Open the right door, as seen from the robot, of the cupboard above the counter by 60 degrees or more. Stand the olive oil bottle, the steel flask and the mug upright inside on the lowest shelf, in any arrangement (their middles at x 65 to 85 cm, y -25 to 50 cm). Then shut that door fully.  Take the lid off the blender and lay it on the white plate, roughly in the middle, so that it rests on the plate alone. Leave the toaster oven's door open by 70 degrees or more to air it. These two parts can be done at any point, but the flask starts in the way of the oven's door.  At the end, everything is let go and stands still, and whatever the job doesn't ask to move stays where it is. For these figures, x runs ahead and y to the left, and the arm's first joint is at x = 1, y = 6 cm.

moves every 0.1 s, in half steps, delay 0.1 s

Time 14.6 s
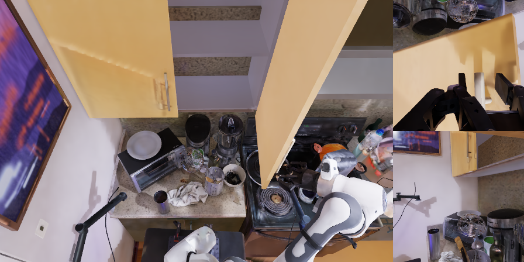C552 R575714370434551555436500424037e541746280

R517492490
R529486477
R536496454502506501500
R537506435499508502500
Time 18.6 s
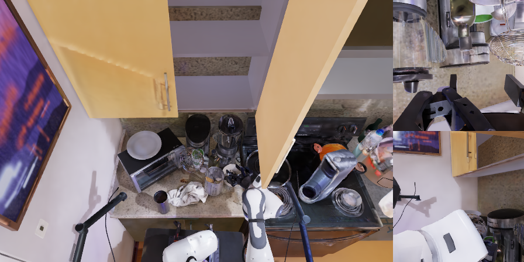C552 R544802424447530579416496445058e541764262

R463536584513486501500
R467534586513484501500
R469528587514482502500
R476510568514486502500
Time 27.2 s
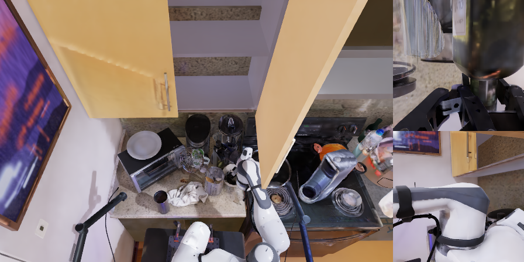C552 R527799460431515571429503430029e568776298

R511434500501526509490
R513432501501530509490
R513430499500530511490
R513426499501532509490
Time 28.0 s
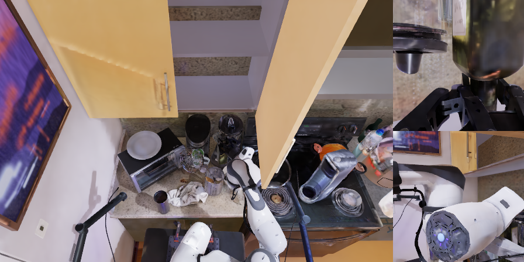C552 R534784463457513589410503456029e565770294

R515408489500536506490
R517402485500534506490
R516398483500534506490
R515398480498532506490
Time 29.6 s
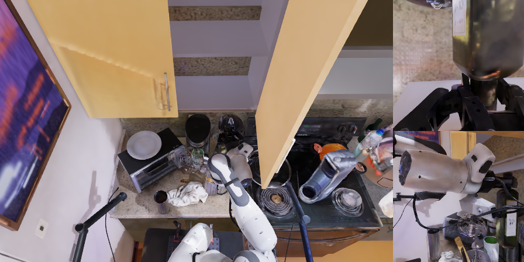C552 R539760459486513598401500486029e553752291

hold
hold
hold
R497502503
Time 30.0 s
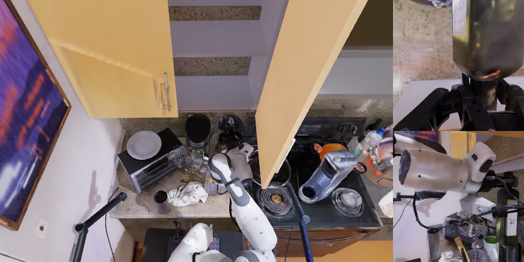C552 R539759459486513598401500486029e553752291

R497502503
R497502503
R497502503
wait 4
R503466493500506500490
R507430483500512500490
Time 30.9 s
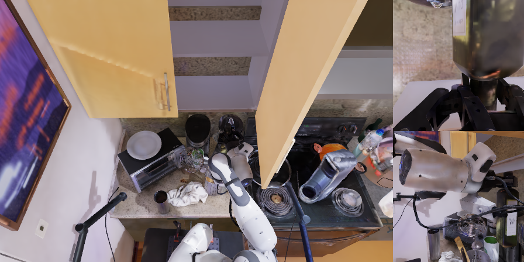C552 R539758459486512598401499486029e550749290

R508400475501520498490
R512386470499524497490
R514392471495526496490
R519400475493526497490
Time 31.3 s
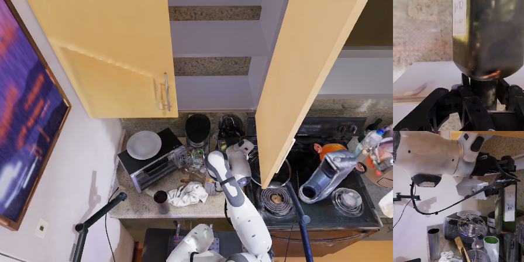C552 R539739455494509599400500494029e538741286

R525406482493528497490
R534408486492530499490
R539408490494530500490
R544406492496530500490
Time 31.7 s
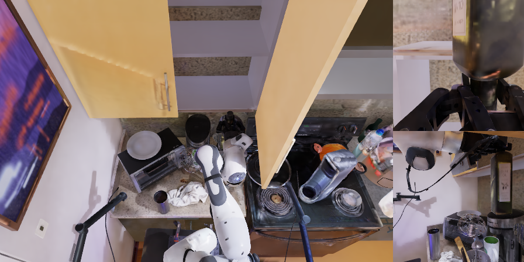C552 R538724452503511599400500503029e519731284

R550400495496532500490
R555392492497532501490
R561382493497534501490
R568374493497536501490
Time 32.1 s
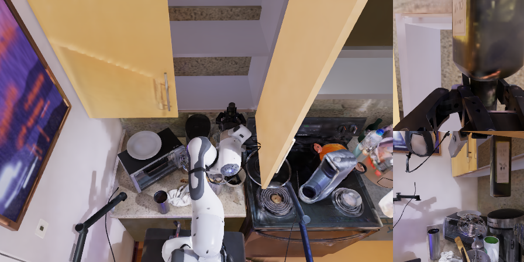C552 R540708451515512598401500515029e497725287

R573370496498538499490
R577366497498538499490
R579372498500538500490
R581374499500536500490
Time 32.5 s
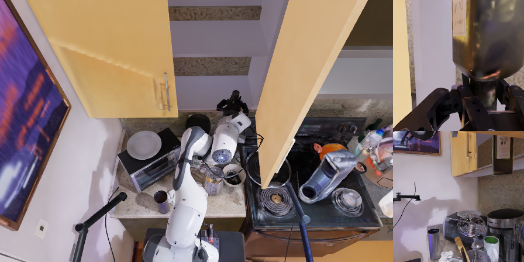C552 R543690451528513595404501528029e480722295

R579388498500532500490
R576400499503530499490
R574416504503526499490
R570428509503524499490
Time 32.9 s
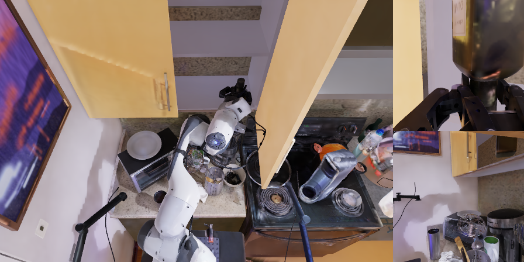C552 R547675453539513591408500539029e474721306

R566440523503520499490
R564448533503518499490
R560460553503514499490
R559468567501512498490
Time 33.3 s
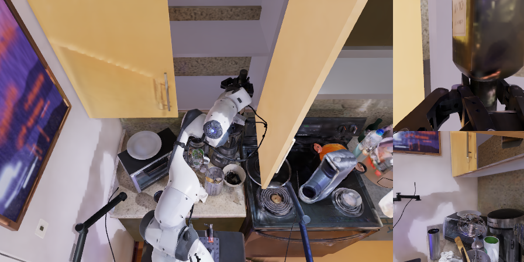C552 R548670460542514589410500543029e477720314

R558478580503510499490
R557482586503508497490
R558484585505508498490
R557482582505506498490
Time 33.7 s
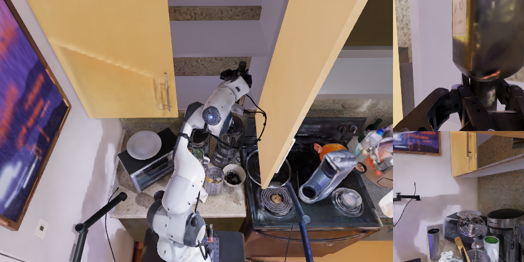C552 R549671474543516589410501544029e484720324

R556478573506506496490
R555476561508504497490
R554476548507504499490
R552482537505504498490
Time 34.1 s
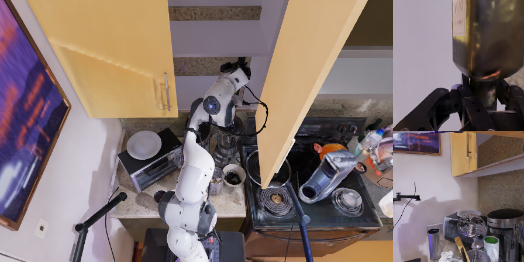C552 R550671485543514589410500543029e493720332

R548486526505504498490
R544492518503504497490
R540494512503504497490
R536500506502506496490
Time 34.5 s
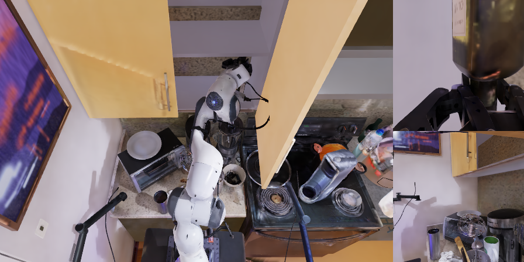C552 R552671489542514590410499543029e498721335

R532504500502506496490
R529508497502506496490
R528510496500504496490
R526506495500504494490
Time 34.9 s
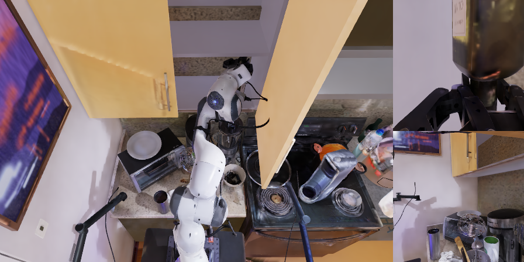C552 R553672490543514589410498543029e500722336

R524506495500504494490
R524506495500504494490
R524506495500504494490
R524506495500504494490
R524506495500504494490
R524506495500504494490
R522506494
R518506494
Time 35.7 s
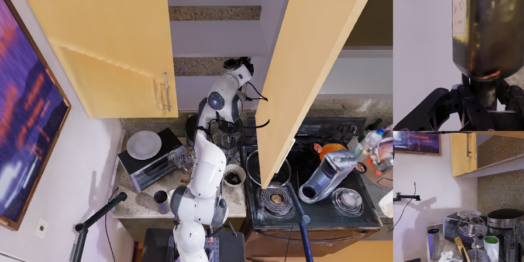C552 R555672490544512589410500544029e501722336

R510506496
R503506497
R501506498
R499506497
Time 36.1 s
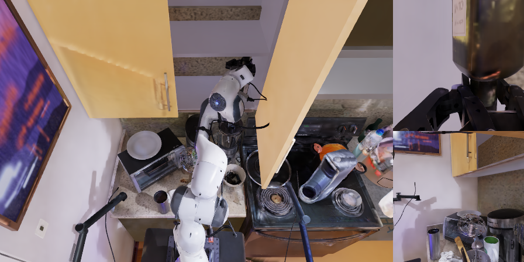C552 R556672490544512589410501544029e501722336

R499506497
R499506497
R501506498
R501506498
R500506500
R500506500
R500506500
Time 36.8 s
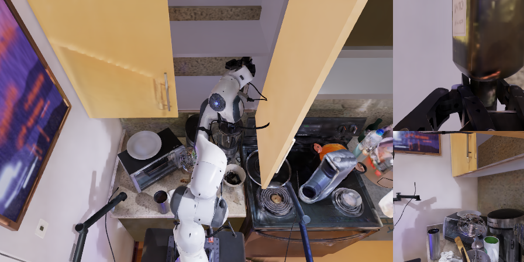C552 R556672489544512589411501545029e500722336

R500506500
R502506501499500502523
R501506503499500502523
R501506503499500502523
R499502502499500502515
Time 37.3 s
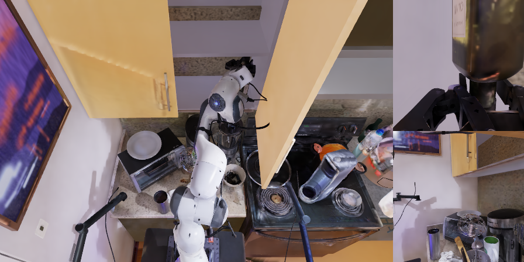C552 R556673490545512589411501545049e500721336

R497498501499500502506
hold
hold
hold
hold
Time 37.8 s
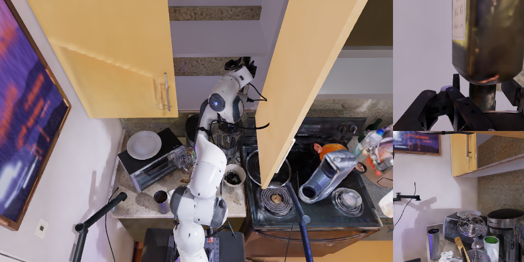C552 R556674489545513588411501545051e500721336

hold
hold
R499496502
R491496485
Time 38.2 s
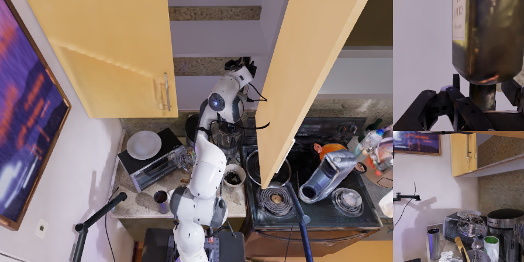C552 R556673489545513588411501545051e499721335

R483498469
R469502444501500498500
R458510422502504496500
R453516409502506494500
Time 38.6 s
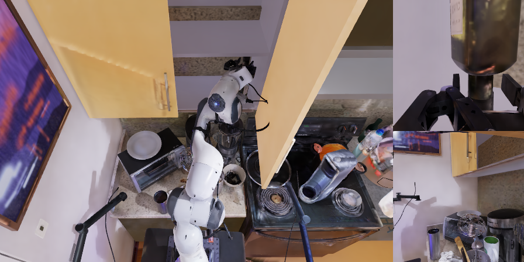C552 R553672485544513589410498544051e494721332

R456544413506514492500
R462568419508522490500
R473584435510524491500
R479598441509518495500
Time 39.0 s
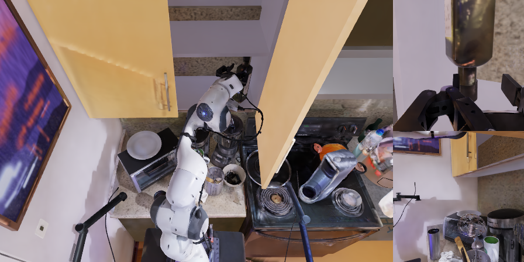C552 R544677475550509586413499550051e478721323

R481602442506512496500
R478602443503506497500
R477600441502498501500
R471596440501490503500
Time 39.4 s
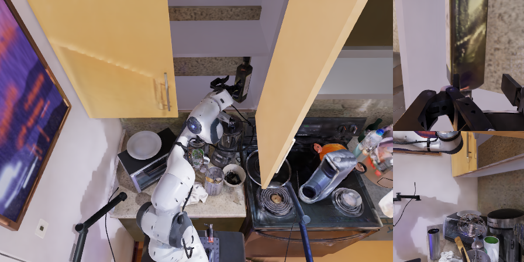C552 R541689470552509585415500552051e469722317

R467594443500484504500
R466596445498480504500
R465598449498476504500
R464598451496474505500
